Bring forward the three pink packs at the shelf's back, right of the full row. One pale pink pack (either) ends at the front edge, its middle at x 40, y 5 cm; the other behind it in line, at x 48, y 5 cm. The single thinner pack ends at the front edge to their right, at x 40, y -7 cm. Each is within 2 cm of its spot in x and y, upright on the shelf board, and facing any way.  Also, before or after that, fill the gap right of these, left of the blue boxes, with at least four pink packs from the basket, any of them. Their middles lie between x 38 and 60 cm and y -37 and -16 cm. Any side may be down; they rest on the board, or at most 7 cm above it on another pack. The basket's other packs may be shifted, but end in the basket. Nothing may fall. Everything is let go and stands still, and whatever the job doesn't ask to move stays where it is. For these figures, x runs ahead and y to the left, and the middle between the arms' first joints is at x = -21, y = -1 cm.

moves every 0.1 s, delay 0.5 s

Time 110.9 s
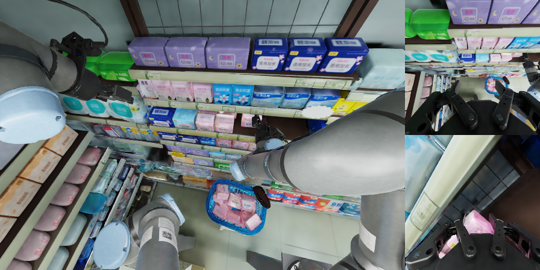C556 R559674394508500600568573494063 L424587345510588546598499480088

R494501493500499500500
R495501494
R495501494
R495501495499499500500
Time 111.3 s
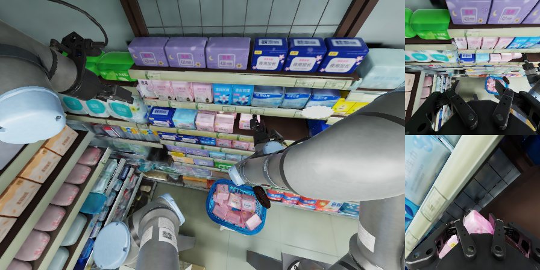C556 R556674390506500600568573496063 L424587345510588546598499480088

R496501495
R497501496500498500500
R496501496
R497500497
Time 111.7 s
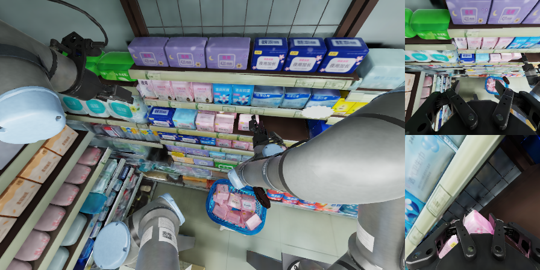C556 R554674388505500600568573497063 L424587345510588546598499480088

R497501497
R498501497
R498501497
R498501497
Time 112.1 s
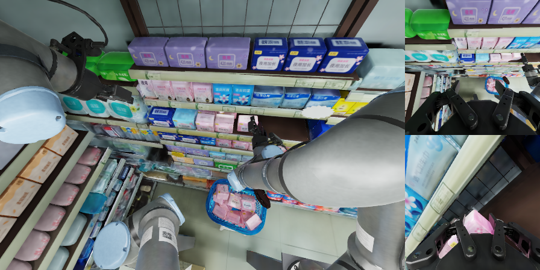C556 R553674387504500600568574497063 L424587345510588546598499480088

R498501497
R498501497
R498500497
R498500497499499499500
